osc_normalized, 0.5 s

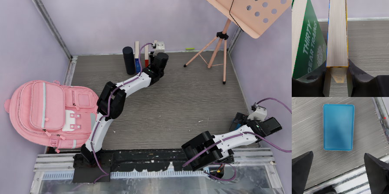R 115 -458 86, 57 -29 -77, -44 -90 0, 85. L 537 -43 166, 96 0 -29, -1 -100 -2, 20. Camera -188 6 964, 51 2 -86, -2 -100 -4

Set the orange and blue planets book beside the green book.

[0.000, 0.000, 0.000, 0.000, 0.000, 0.000, -1.00, -0.006, 0.002, -0.011, 0.017, 0.018, -0.004, 0.13]
